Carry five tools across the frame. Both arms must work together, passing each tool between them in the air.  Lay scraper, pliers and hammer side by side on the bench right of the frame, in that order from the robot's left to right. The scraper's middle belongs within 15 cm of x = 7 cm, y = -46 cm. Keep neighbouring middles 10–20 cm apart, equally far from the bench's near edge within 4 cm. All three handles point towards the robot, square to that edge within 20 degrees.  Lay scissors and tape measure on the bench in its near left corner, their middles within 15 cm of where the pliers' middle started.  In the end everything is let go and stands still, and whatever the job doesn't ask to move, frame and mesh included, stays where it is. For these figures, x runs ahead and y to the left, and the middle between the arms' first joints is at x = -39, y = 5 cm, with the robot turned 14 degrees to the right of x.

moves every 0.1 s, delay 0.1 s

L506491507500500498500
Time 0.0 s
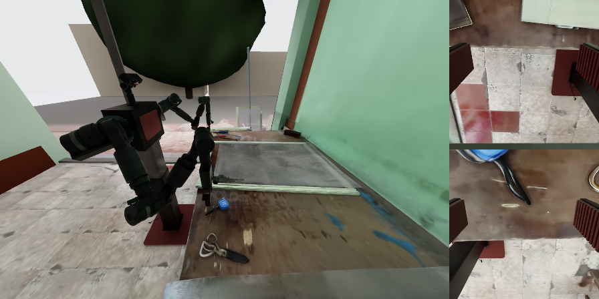C529 R482635360501600502499502400087e436604334 L458636587498600502504502400086e419607612

R502498503 L513480514499500496500
R502498503 L521470523499500494500e507471531
R501499503 L526463528500500492500e505462539
L527460532500500492500
L527460531500500492500
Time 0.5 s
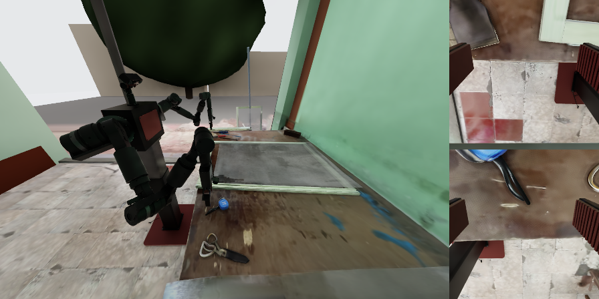C529 R482635360501600502499502400087e436604334 L466625597505600502504502400086e421597622

L527460530499500492500e499462531
L527460530499500491500e495460532
L526459532500499492500
L525460531500499492500
L526460529499500492500
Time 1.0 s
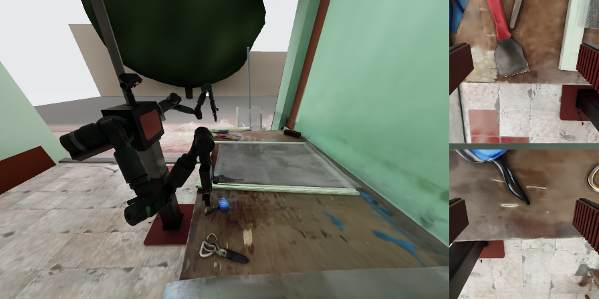C529 R482635360501600502499502400087e436604334 L479606613518598502503502400086e422580634

L526459530499500492500e497468516
L527459530499499491500e496468515
L526459530500499491500
L526459530500500492500
L526459530499500492500
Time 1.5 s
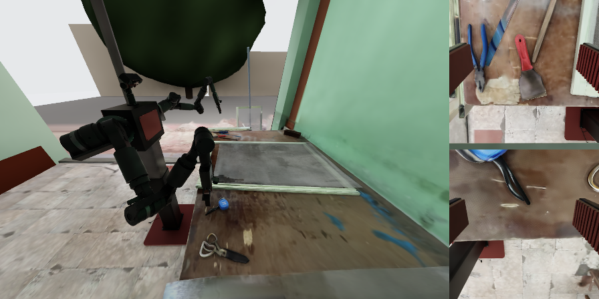C529 R482635360501600502499502400087e436604334 L493587629531595502503501400086e422567640

L515474517499499495500
L505489504
L501497498
L501497498
L501498498
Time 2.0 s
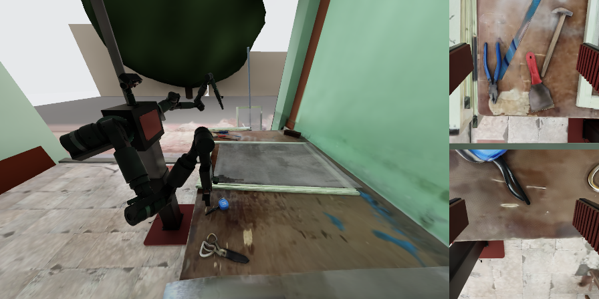C529 R482635360501600502499502400087e436604334 L498579636536593502504501400086e422560641

L500498498
L500498498
hold
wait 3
R503500508501497500500e502500504
R509498529504489499500e507499516
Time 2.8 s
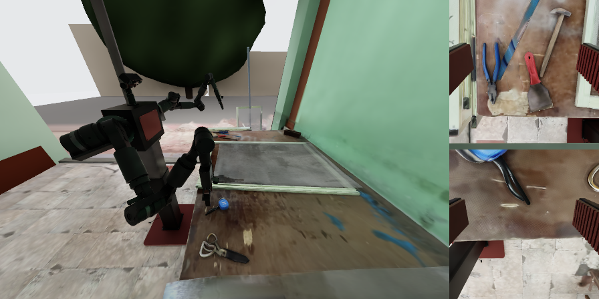C529 R482635361501600502499502400087e437604336 L498579635536593502504500400086e422560641

R517494559508479497500e514497532
R521488587511471496500e520492547
R520480609511463494500e523486558
R514471623511458491500e523479566
R505463629510456489500e519473569
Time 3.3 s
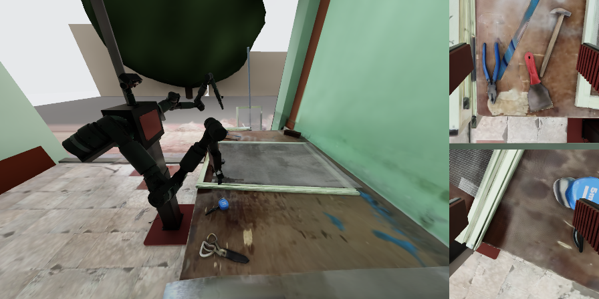C529 R491629399503598518548515414087e445600355 L498579635536593502504500400086e422560641

R495458626508457487500e515468568
R486457614505460486500e510466562
R480461595503465486500e505468552
R481468572502473489500e502473540
R487481543501484493500e500483524
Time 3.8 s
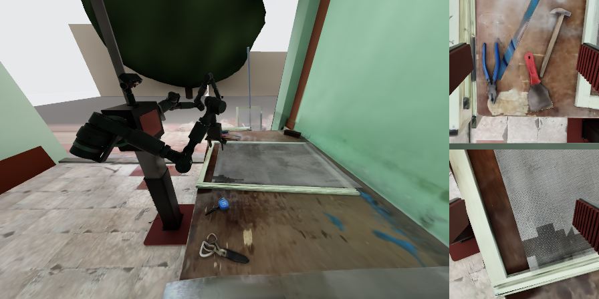C529 R487611454506595532595504469087e451586384 L498579635536593501504500400086e422560641

R494492517500494497500e500493510
R498498504
hold
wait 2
L502507502e500506499
L505527509500502502500e500520496
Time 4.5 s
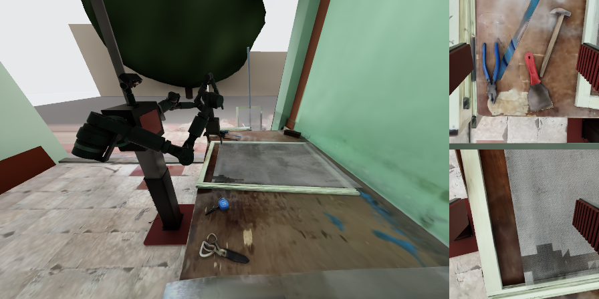C529 R485607462508594533598500478087e451582389 L498579635536593502504500400086e422562641

L505555519499502505500e499539491
L497584528499501508500e493555487
L480607537499499511500e482565485
L458619543499497515500e471567485
L440616543499495516500e465560485
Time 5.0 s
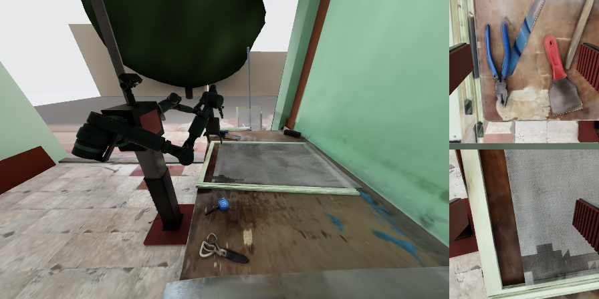C529 R485607462508594533598500478087e451582389 L494615649525597501500501400086e418583636

L436596536499495515500e465547487
L452562522499496510500e476528492
L478526508499498504500e489512496
L495506501
hold
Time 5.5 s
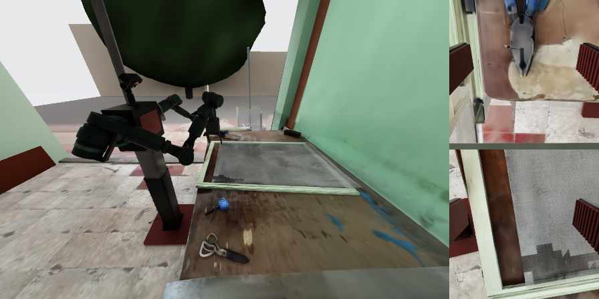C529 R485607462508594533598500478087e451582389 L473649661507600500506500400086e406601631

hold
hold
L502506501500500500467
L503512502500499500467
L503514502500499501474
L503514501500499501493
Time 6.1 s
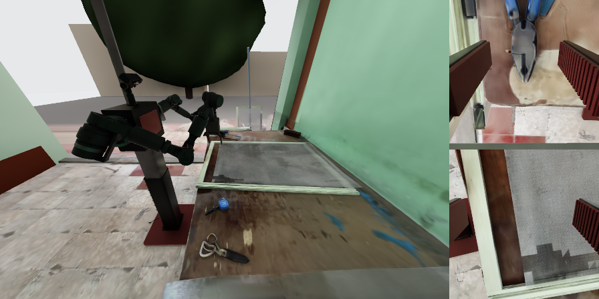C529 R485607462508594533598500478087e451582389 L474651662508600501506500400054e406601631

L502510501500499500506
L501510500
L500513500
L500515500
L499512500
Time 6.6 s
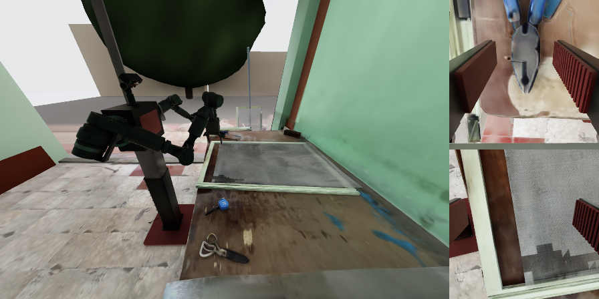C529 R485607462508594533598500478087e451582389 L475657662508600501507500400051e405603630

L499512500
L500513500
L499511499
L499507500
L500503500500500500463
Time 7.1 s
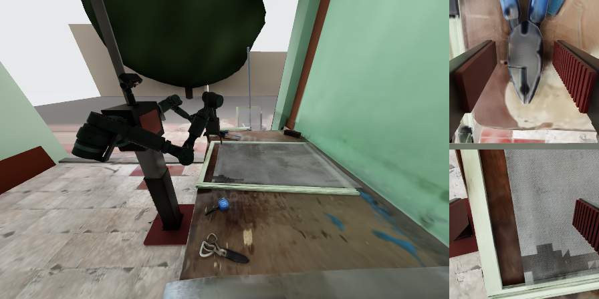C529 R485607462508594533598500478087e451582389 L475663662508600501507500400051e403605629

L500501500500500500463
L500500500500500500472
L500500500500500500484
L500500500500500500484
L500500500500500500484
L500491500
L500482500
